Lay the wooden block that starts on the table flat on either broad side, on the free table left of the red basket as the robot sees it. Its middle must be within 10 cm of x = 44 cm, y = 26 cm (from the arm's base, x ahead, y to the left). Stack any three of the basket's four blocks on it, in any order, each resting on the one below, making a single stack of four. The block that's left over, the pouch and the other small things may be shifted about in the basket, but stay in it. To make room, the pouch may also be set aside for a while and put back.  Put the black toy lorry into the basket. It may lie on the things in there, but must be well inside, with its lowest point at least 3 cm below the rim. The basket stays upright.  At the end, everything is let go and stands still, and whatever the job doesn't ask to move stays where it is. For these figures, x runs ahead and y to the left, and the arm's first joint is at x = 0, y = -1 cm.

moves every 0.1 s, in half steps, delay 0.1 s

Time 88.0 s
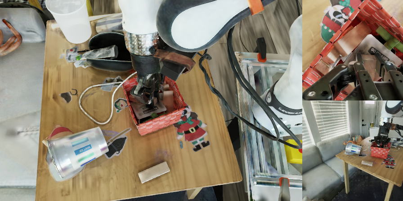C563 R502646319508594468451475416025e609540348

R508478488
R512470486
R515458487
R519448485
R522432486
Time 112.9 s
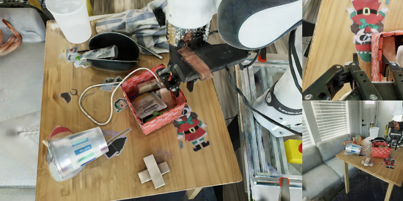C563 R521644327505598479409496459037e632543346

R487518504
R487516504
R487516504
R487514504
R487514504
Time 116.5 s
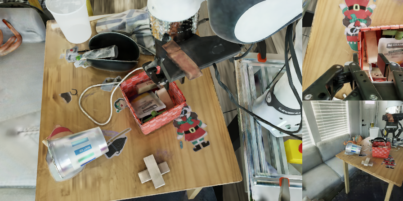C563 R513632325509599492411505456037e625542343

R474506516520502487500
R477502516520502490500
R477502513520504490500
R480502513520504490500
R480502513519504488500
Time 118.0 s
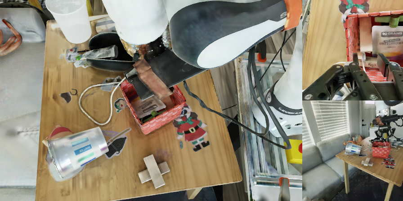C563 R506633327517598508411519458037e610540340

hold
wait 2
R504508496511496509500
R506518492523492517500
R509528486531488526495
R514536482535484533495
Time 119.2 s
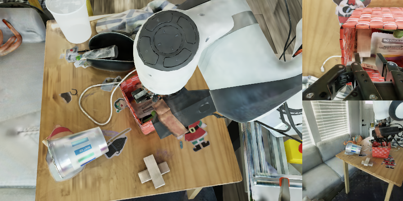C563 R507640325500594534412516455032e615540338

R508526506498496507500
R507524505497496508500
R506520503495498507500
R504520504495498507500
R504522507497498506500
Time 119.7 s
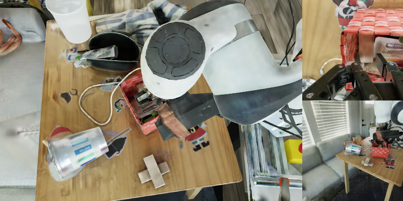C563 R508643326499594534412516455032e616540337

R504520507497498506500
R503516506497498506500
R501512504497498506500
R500510503497498506500
R500510503497498506500
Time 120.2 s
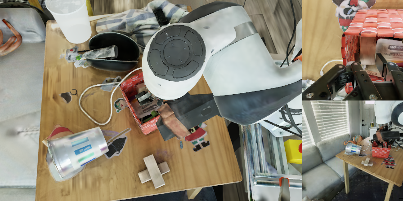C563 R508644327499594535412516455032e616540338

R500510503497498506500
R503508503497498506500
R504504502
R506498500
R506496497
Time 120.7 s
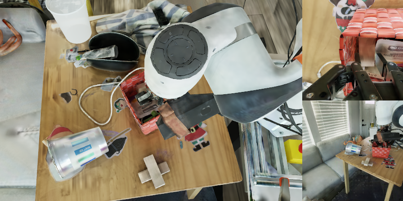C563 R507646327497594533412513454032e616540338

R504496496
R503498497
hold
hold
hold
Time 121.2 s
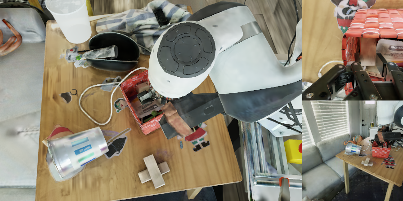C563 R508645327496594533412512454032e618541338

hold
R500502500500500497469
R500502500500500497469
R500502500500500497472
R499500499500500497476
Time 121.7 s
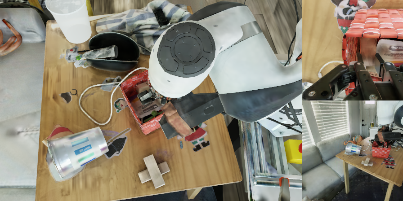C563 R508645327496594533412512454024e618541338

R499500499500500497476
R499500499500500497476
R499500499
R499500499
hold
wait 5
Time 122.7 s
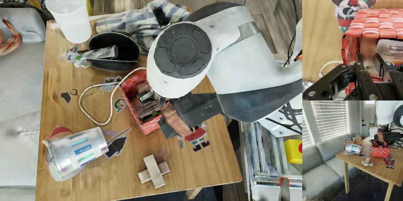C563 R508645327497594534412514454024e617540338

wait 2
R499494501
R498488504
R498474507
R497462511
R498448513
R498440513
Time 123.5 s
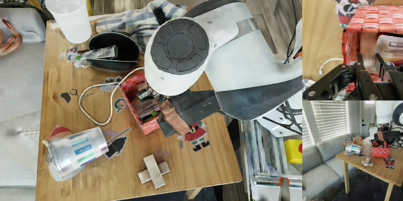C563 R507643328498594534413514454024e617540338

R502426511497500503490
R505416509493502501490
R508406503479504498490
R510400496466508495490
R507424496472506496490
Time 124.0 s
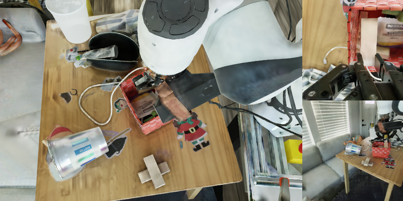C563 R506631329499596529412514454024e620541339

R506452497483504499490
R507478496492502500490
R509494492
R510496493
R507496493
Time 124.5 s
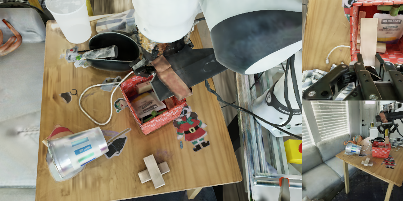C563 R507624330502598520412511454024e621541340

R507496496
R506494497
R506494500
R504496502
hold
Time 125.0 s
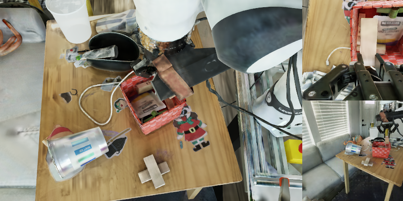C563 R507623329501598519411510455024e622541340

hold
R501504501
R501504501
R501504501
R500504500
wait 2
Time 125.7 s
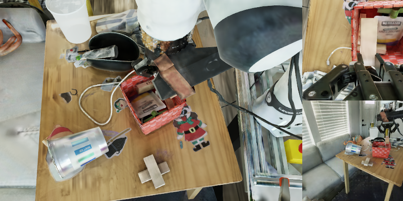C563 R508623329502598520411510455024e623541340

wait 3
R497502470492502500490
R495502440485504498490
R493502415478506496490
R488500427482504498490
R483500421482506498490
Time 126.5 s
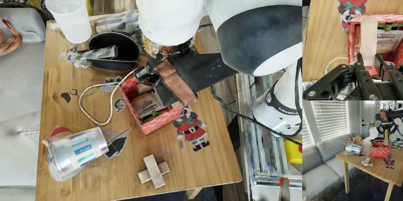C563 R509624320503599511411508455024e622541340

R478502412480508496490
R475504398476510495490
R474504418480510496490
R473508416479510495490
R475512412478510493490
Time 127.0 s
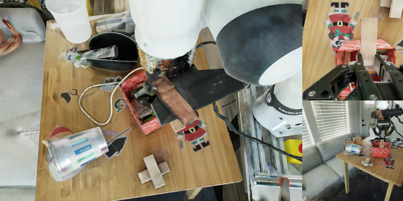C563 R509625306506600497410504456024e619541340

R477514405475512493490
R476534411482510495490
R477550421489508497490
R479556435494508497490
R486560451497506497490
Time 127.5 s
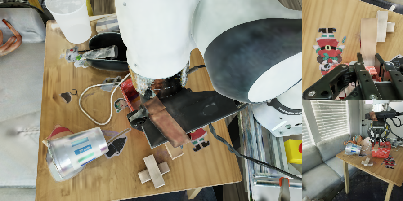C563 R507630292508599486409502458024e614540339

R488556465499506499490
R491548475499506499490
R493540480499506499490
R494534481500506500490
R492530483500506500490
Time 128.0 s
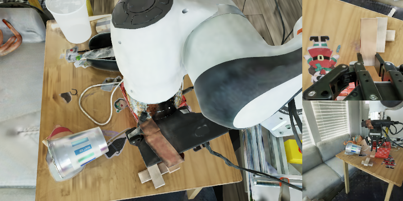C563 R507637289510598485409502458024e609540338

R494528481500506500490
R494528481
R492528483
R494524484
R492518485
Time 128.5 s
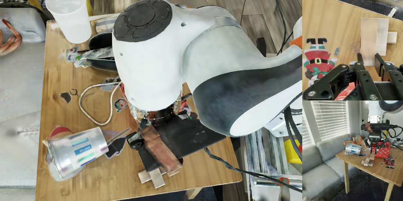C563 R507641288509598485409502458024e608540338

R494514487
R494510487
R494508487
R494508487
R495508488
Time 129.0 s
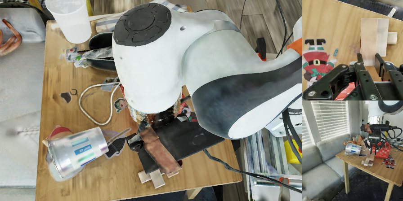C563 R507642288509598485409502459024e607540337

R496506493
R496504498
hold
R497498503
R499496501
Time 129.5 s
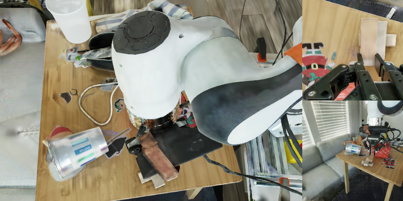C563 R506643286509598485408502461024e606540337

R499496501
R500496500
R500496500
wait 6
R488504495
R475510490
R471512489
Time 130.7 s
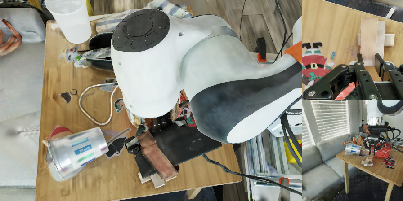C563 R505642286509598484408502461024e605540337

R467518487
R467522487
R468522488
R475524493
R482526495
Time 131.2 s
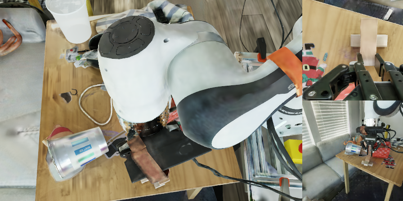C563 R501645284510598483408502461024e601541336

R487522498
R489522499
R492522500
R492520500
R493518501
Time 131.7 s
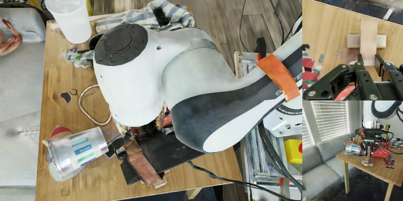C563 R501647284510598483408503461024e599541336

R496514501
R496512501
R496510501
R497510503
R499508501
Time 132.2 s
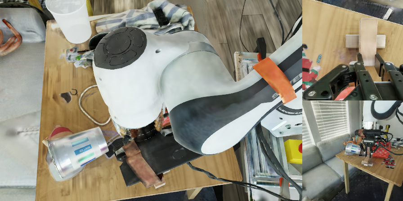C563 R500648284509598484408502460024e598541336

R500506503
hold
hold
hold
hold
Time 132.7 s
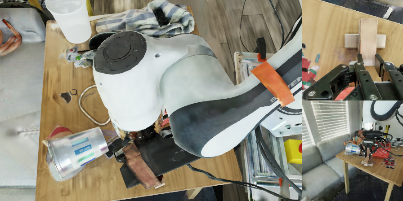C563 R500649283509598485408502460024e597541336

R501498501500502500514
R501498501500500500512
R501498501500500500512
R501498501500500500505
hold
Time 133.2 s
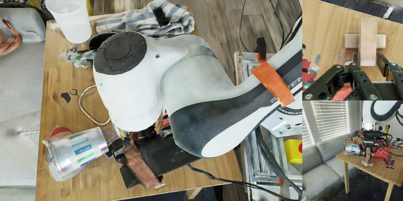C563 R500649283509598485408503460036e597541336

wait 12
R500480506
R497460508
R498430521501498501500
R498408534504496502500
R497394556510494505500
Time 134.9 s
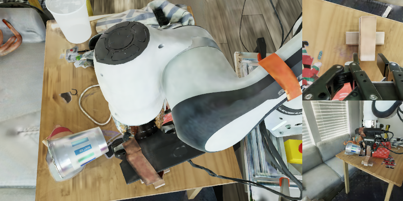C563 R500643286508599485408501461036e601541336

R500390575511492506500
R502416589511490506488
R505442595510490505488
R507468588507490502491
R510488588507490502487
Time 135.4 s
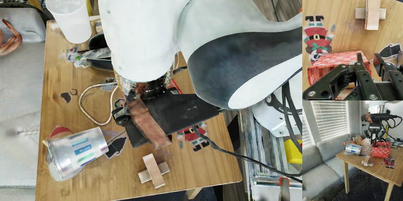C563 R500627301502600493409499459024e611540339

R512502591507490502487
R515506594507490502490
R514510596507490502489
R511510590506490503490
R507510580504490504493
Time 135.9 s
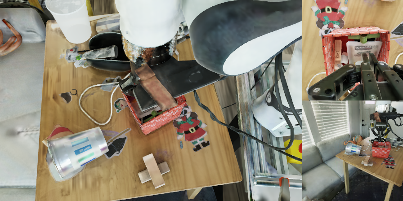C563 R501628318502600499410501456000e616540340

R503510560503492503500
R495514545501492504500
R491518535500492503500
R489520529500494503500
R487518525499494501500
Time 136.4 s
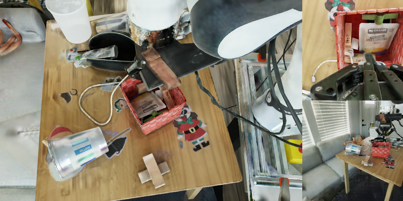C563 R502630327501600501411501455000e619541341

R486516523497494503500
R483514520497494503500
R483516520499494501500
R485516519
R485514516
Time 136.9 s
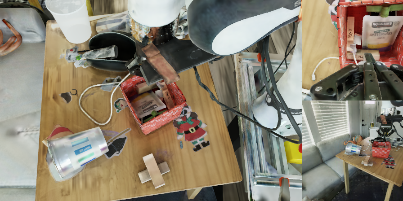C563 R502632331500600500411501455000e619541341

R484512512
R483510508
R483508505
R483508505
R483508505
R483508505
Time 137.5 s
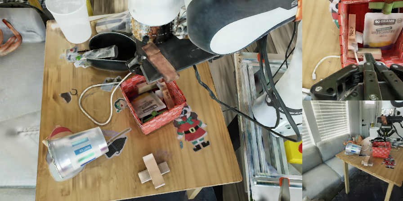C563 R502633332500600500411500455000e618540341

R487506504
R490504501
R493500498
R493496495
R496494496
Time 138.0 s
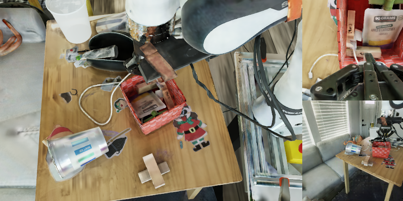C563 R501635333500600500412500453000e617540341

R497494494
R500496497
hold
hold
hold
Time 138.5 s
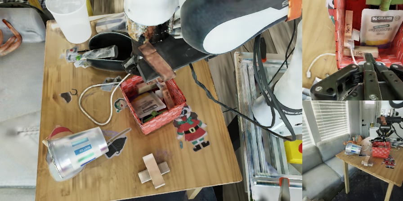C563 R500634332500600500412500452000e616540341

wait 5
R501516501
R498534504
R495546507
R494556508
R493554507
R495550507
R497536506
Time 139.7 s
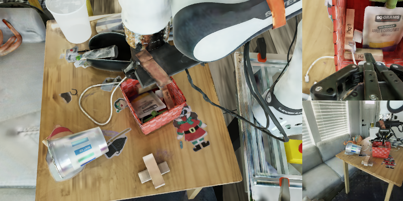C563 R500641333503600500412502453000e613540342

R498526504500500506500
R497520503498500507500
R497518503498500507500
R500518503500500506500
R500516500500500506500
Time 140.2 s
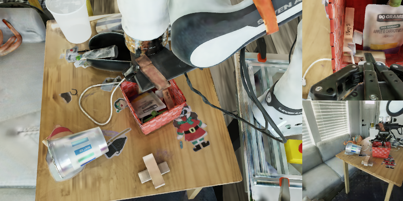C563 R499645333503600500412502453000e611540342

R500514497500500506500
R503512494500500506500
R503512492500500506500
R503512489500500506500
R505512488498500507500
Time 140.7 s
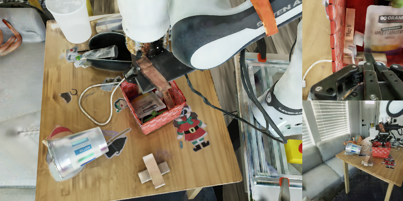C563 R500645333503600500412502452000e611540342

R506510486498502507500
R506510486500502506500
R508508488500502506500
R506508489500502506500
R506508492500502506500
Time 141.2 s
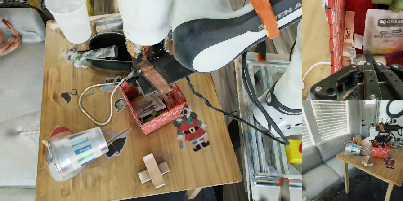C563 R500646332503600500412502452000e611540342

R506508492498504507500
R505508493498504507500
R506506495500502506500
R507506496
R506504497
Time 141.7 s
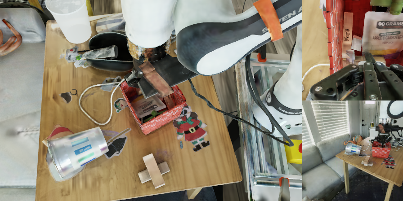C563 R500646331500600500412500452000e612540341

R506504500
R503502503
R501500504
R500500506
R500500503
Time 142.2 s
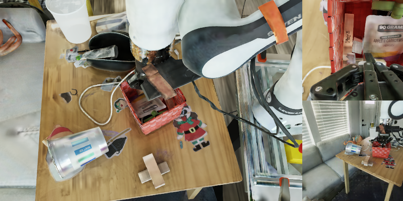C563 R501647330499600500412500452000e613540341

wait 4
R501500499
R503502497
R505502493
R506502489
R508504488
R509504486
R508488485
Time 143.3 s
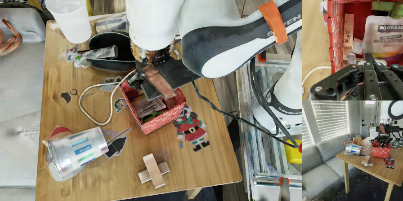C563 R501647330500600500412500453000e614540341

R506474486
R504464486504484499500
R502458485509468498500
R497456484514446498500
R494456487520432498500
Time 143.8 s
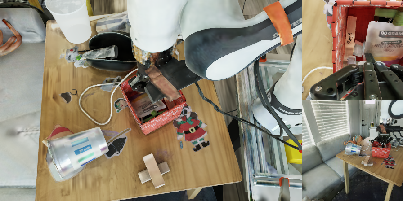C563 R502645328500600502418501443000e614540341

R491458490523424498500
R489460488524420497500
R489462488526418498500
R488464489526418498500
R488466492526418498514
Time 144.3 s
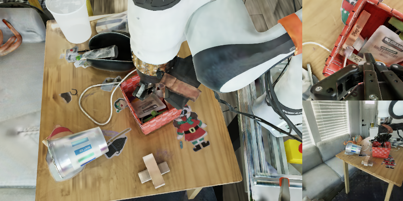C563 R501642327497599515452511413000e615540340

R488470495526418498505
R487474498526418498509
R486478499524418500500
R485484498524416500511
R486486496523416501505
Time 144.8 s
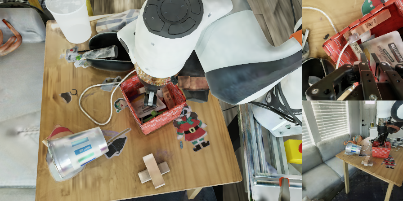C563 R499640327490596525499525403014e617540341

R486486496523416501510
R486486496521416502506
R489484497517438504506
R493484495510462505500
R495484494505478506500
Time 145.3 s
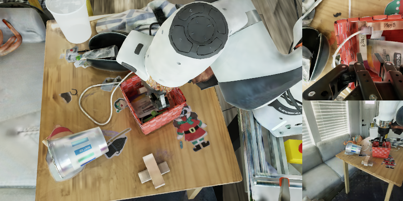C563 R498640328481593530537535414025e619541342

R492484494503486506500
R492484494503488506500
R492484494501490504500
R493486495501492504500
R496490496
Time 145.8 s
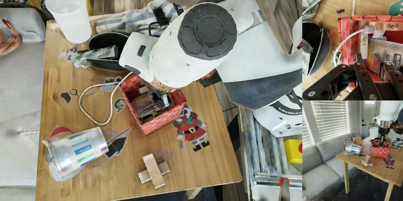C563 R498639327478593530541537416025e621541343

R499494499
hold
hold
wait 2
R496514504501502501500
R491526508503502503500
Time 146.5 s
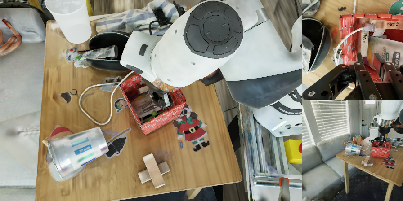C563 R498638327476592530542537417025e621541343

R489536512505502506500
R488542514505504506500
R489536512504506504500
R488532511503508503500
R485526511500508503500
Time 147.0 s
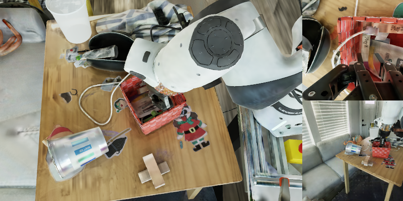C563 R497643328473591532542541419025e620541343

R485522508500508503500
R485522508500506500500
R487524509500506500500
R484524509500506500500
R485524511501506501500
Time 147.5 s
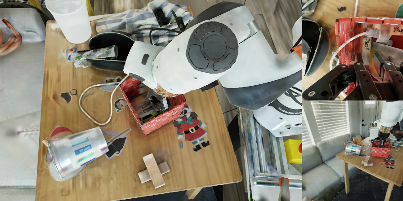C563 R496646329473591532542541419025e619541343

R487520509501508501500
R490514507500508500500
R490510504499508501500
R490508504499506501500
R490508504499506501500
